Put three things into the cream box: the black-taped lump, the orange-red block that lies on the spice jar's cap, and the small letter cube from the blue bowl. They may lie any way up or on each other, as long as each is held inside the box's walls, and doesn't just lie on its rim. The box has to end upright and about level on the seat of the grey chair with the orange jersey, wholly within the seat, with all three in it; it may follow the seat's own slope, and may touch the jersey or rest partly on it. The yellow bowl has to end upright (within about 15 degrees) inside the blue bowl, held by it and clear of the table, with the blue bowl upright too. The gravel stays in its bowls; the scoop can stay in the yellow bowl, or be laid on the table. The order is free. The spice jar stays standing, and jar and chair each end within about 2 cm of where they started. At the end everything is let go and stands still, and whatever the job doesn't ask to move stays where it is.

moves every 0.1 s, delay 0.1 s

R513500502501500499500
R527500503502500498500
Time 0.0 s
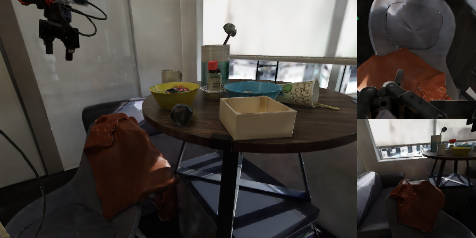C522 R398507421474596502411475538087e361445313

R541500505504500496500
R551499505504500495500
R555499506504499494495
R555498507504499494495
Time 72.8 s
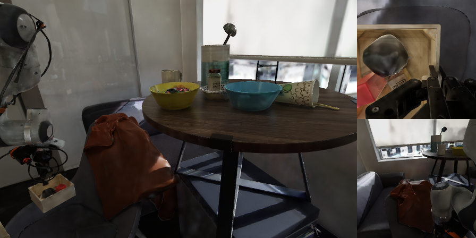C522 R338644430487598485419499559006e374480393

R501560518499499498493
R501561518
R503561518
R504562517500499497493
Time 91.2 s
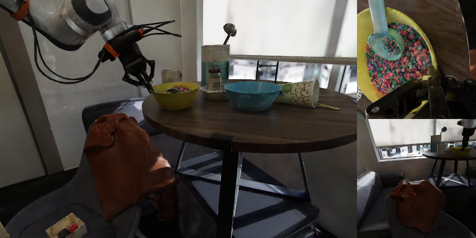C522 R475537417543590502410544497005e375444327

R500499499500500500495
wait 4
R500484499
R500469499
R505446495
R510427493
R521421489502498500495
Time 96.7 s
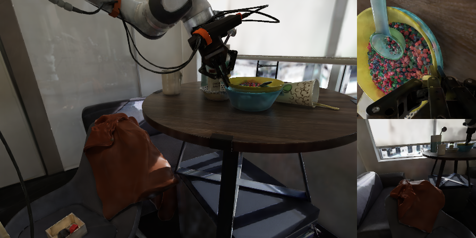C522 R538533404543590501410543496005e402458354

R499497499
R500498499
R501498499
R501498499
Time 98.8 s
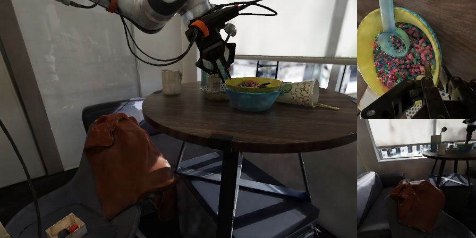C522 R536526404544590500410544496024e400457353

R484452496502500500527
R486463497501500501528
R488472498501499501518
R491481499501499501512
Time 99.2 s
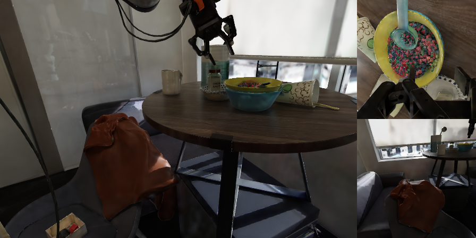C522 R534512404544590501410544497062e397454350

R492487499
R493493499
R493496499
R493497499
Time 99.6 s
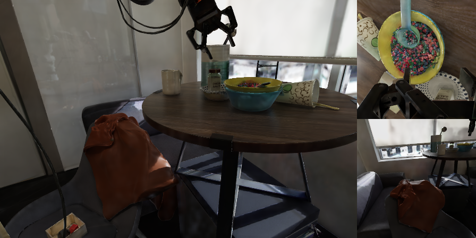C522 R533508404544590501410544497070e397454349

R493498499
R493497499
R494498499
R494498499
R495500499
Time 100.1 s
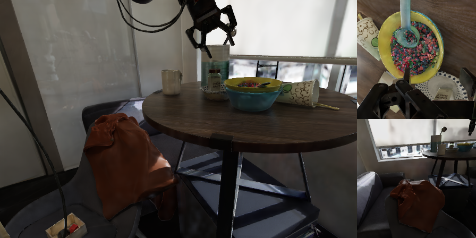C522 R533507404544590501410544497070e396453349

R496502500
R497503500
R499503500
hold
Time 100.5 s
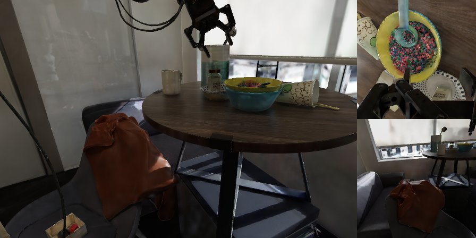C522 R531507403543590501410543497070e396453348

hold
hold
R502499500
R502499500
R502500500
R502500500
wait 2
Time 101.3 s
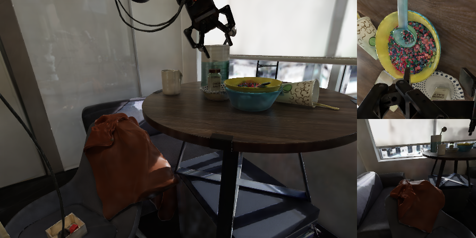C522 R531508403543590502410543496070e396453348

hold
hold
hold
hold
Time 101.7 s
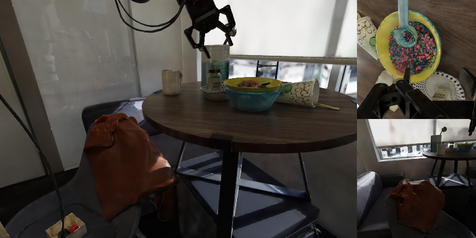C522 R531508403543590502410543496070e396453348

hold
hold
hold
hold
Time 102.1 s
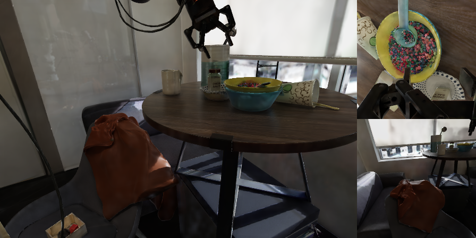C522 R531508403543590502410543496070e396453348

hold
hold
hold
hold
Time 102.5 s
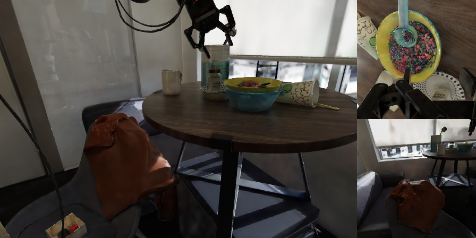C522 R531508403543590502410543496070e396453348

hold
hold
hold
hold
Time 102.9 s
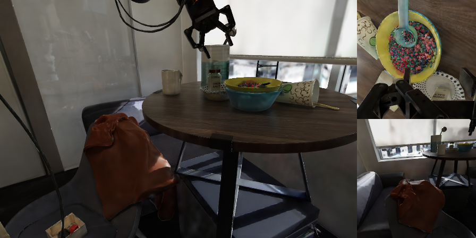C522 R531508403543590502410543496070e396453348

done
